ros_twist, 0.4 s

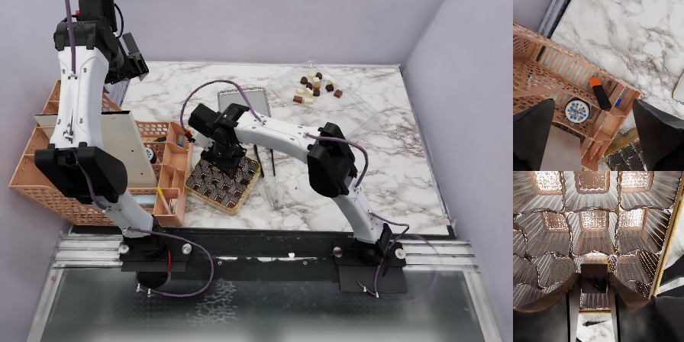R 233 101 73, 11 22 -97, 89 -45 0, 27. L 373 377 293, 55 33 -77, 52 -86 0, 86. Camera -189 15 839, 48 1 -88, 2 -100 0

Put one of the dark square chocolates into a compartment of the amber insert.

right_twist: {linear: {x: 0.008, y: -0.004, z: -0.011}, angular: {x: 0.00, y: 0.00, z: 0.00}}
right_gripper: {position: 0.000}
left_twist: {linear: {x: 0.000, y: 0.000, z: 0.000}, angular: {x: 0.00, y: 0.00, z: 0.00}}
left_gripper: {position: 0.086}
